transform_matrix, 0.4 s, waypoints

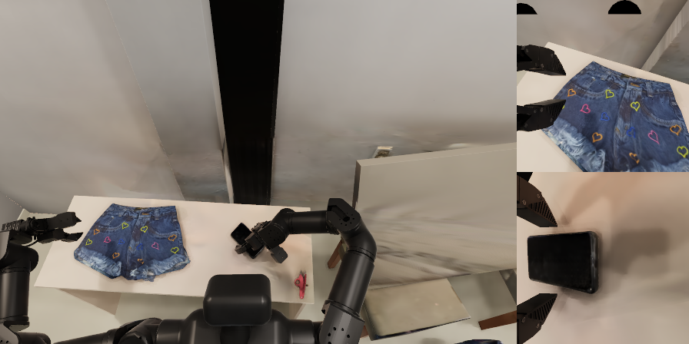R 436 -10 9, 32 33 -89, -71 70 0, 100. L 412 627 204, 45 -6 -89, -88 -24 -42, 40. Camera -81 -46 1304, 56 -1 -83, -1 -100 1
right matrix: -0.623 -0.711 0.325 0.436 -0.631 0.703 0.328 -0.010 -0.462 0.000 -0.887 0.009; gripper: 0.100
left matrix: 0.186 -0.875 0.447 0.412 -0.970 -0.236 -0.057 0.627 0.155 -0.423 -0.893 0.204; gripper: 0.040

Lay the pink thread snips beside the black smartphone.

right matrix: -0.623 -0.712 0.324 0.430 -0.632 0.702 0.329 -0.017 -0.462 0.000 -0.887 0.059
